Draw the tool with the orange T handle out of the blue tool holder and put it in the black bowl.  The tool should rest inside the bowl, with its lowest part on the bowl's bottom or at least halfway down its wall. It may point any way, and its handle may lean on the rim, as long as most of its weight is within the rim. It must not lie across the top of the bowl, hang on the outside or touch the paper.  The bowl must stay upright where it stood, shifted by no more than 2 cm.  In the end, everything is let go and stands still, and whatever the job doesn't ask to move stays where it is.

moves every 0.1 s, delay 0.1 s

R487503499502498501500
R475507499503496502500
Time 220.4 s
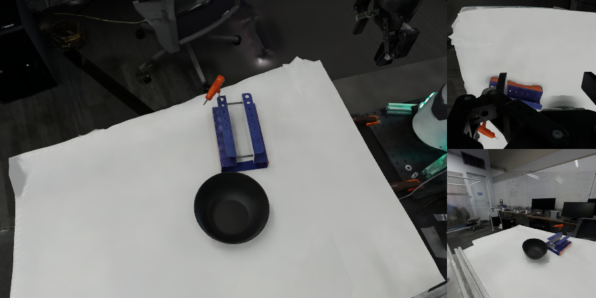C559 R574640390490599503534506406088e700571407

R461511498505494503500
R452513499507493504500
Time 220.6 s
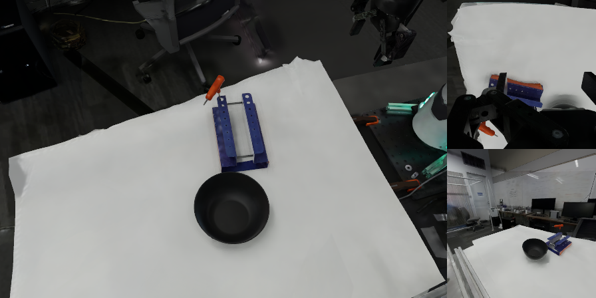C559 R571641390489599503535507407088e699570406

R448513499508492504500
R445512498508491504495
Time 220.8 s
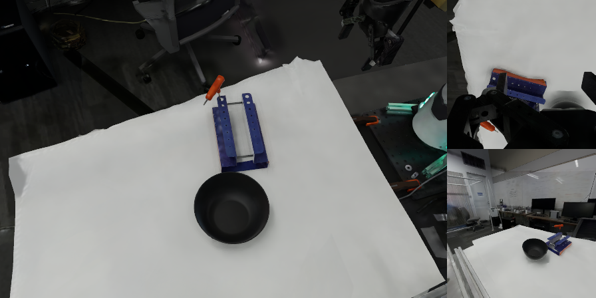C559 R564645390486599506538511408088e692566405

R444511498509491504495
R443510498509491504500
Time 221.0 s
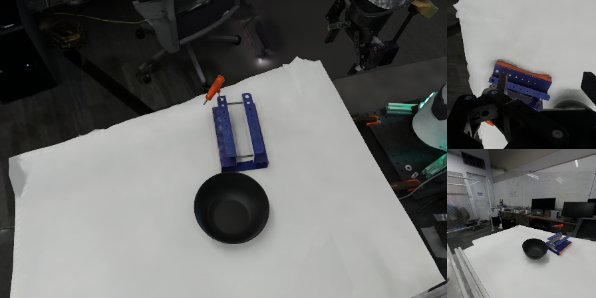C559 R559646390484598508541514410085e688564404

R457506499507493503500
R456506499507492503500
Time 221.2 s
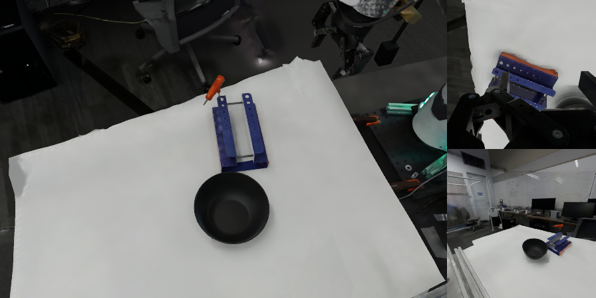C559 R551649389481597512544519412083e680560402

R454507500508491504500
R448508500509490505500
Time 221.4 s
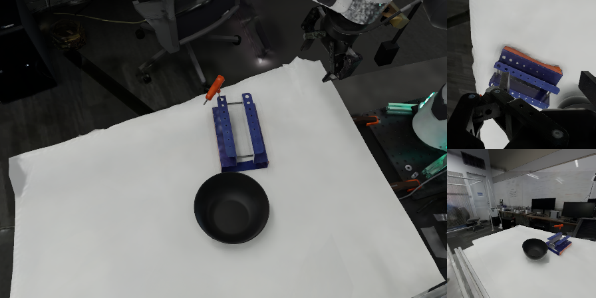C559 R547650389480597513546521414083e676559402

R459506500507493504500
R457508501507492504500
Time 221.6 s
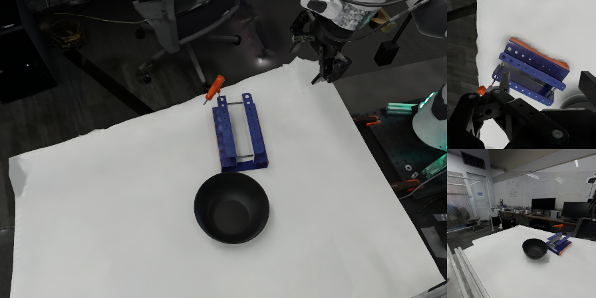C559 R540652388476596516550526418083e670558400

R453508502508491505500
R447510503510490506500
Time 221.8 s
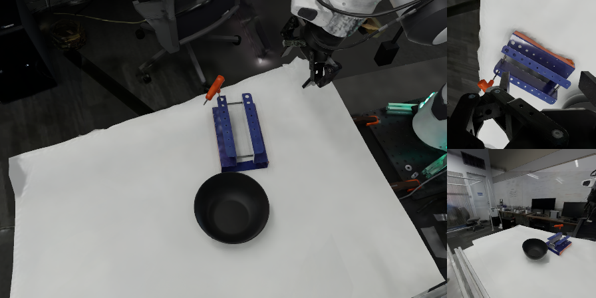C559 R536653388474595517552529419083e666557399

R458507503508492505500
R456510503509491505493
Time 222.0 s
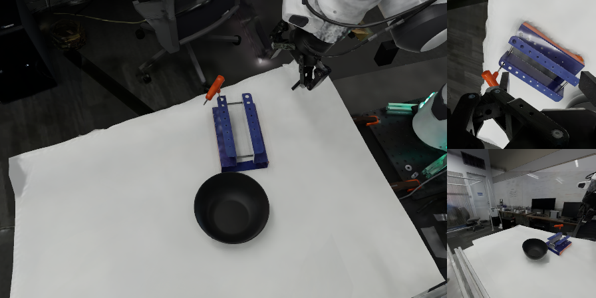C559 R530655388471594520555533423083e661556398

R453510503510490506493
R450510504510489507494
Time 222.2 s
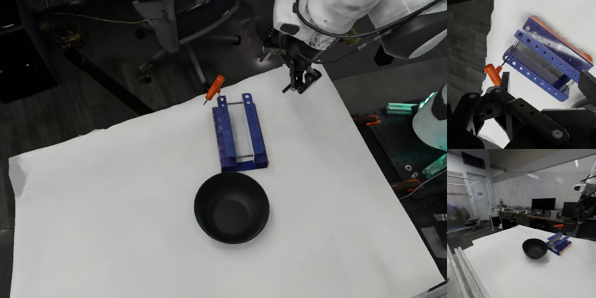C559 R525657388468592522558537427079e656556397

R449513503511488508500
R451513503511489509500
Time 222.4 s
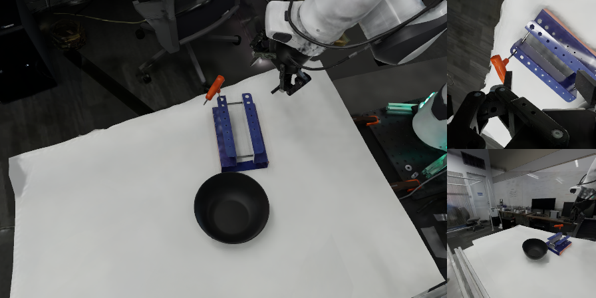C559 R520659389464590525561543433076e651556396

R456512502510490509500
R467507501507493506500
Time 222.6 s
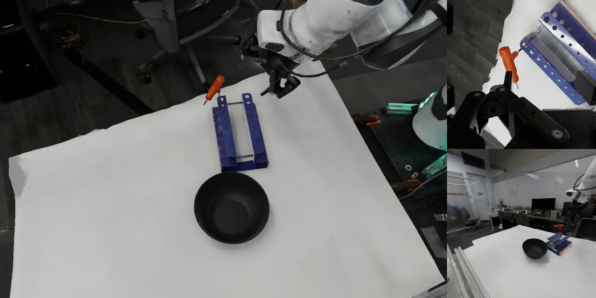C559 R514661389459587527563549440076e645556395

R472505501506493506494
R474503502506493506494
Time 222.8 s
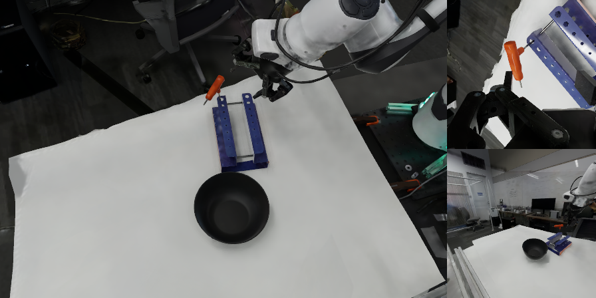C559 R510663390456585529564553444075e641557395

R476502503506493507500
R478503502506493506500
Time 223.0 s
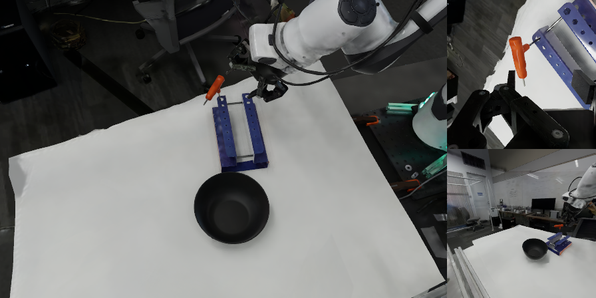C559 R508664390453583530565556449070e639557394

R480503502505494506500
R483501501503496504500
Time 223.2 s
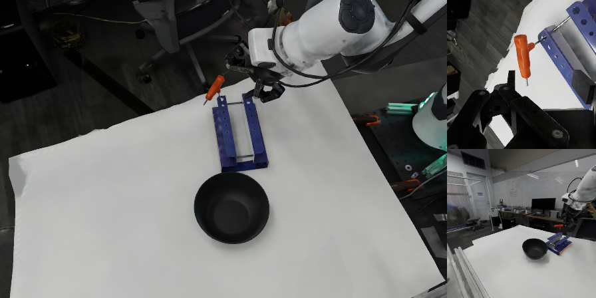C559 R505666390449580531566560454070e637558394

R484500501503496505500
R484500501504495505500
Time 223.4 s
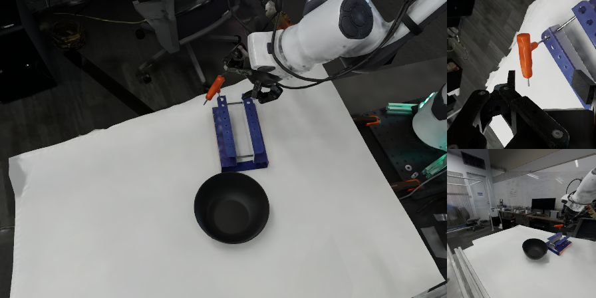C559 R504666390448579531566561456070e635558394

R484501502505494506500
R486502502503495505500
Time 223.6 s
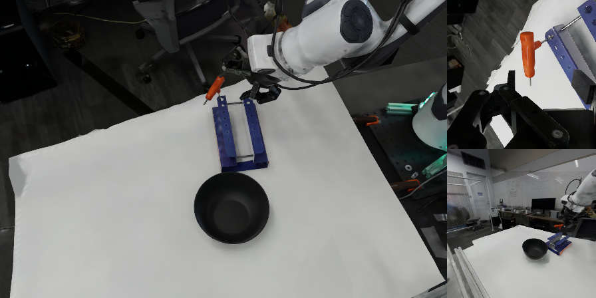C559 R503667391446578532566563459070e635558394

R488500501502496504500
R489498501500498503500
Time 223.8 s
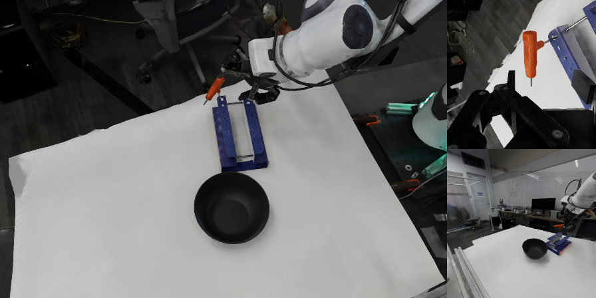C559 R503667391444576532566565463070e634559394

R490496500
R491496500
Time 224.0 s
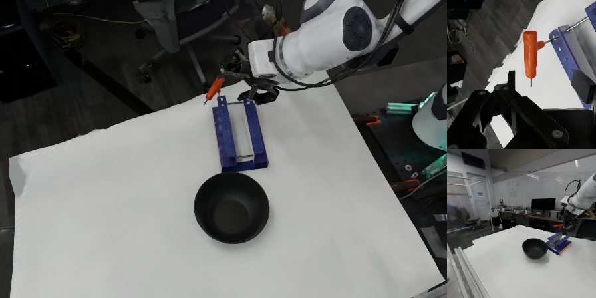C559 R502668391443576532566565463070e633559394

R492496500
R493497500
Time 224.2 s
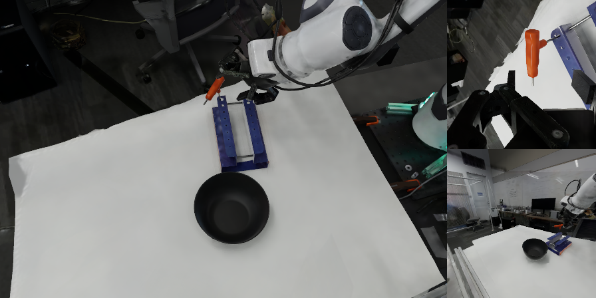C559 R501667391442575532566566463070e633559395

R495499500
R497500499
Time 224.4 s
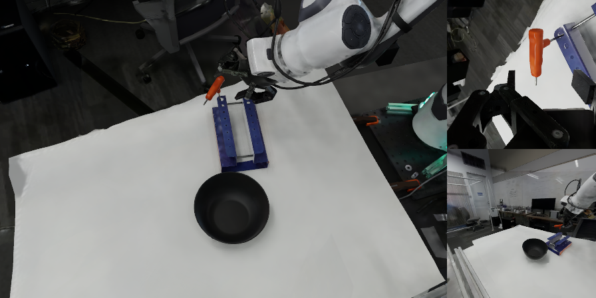C559 R501667391442575532565566463070e633559395

R499500499
hold
